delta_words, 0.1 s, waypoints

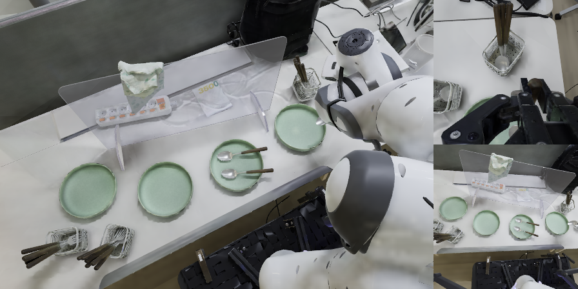R 458 753 492, 48 86 19, 37 0 -93, 15. Camera 1039, 0 92 38, 100 0 0

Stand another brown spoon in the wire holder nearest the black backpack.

R right 55 up 9 away 49 tipaway 4 ccw 3 tipright 10 close 15
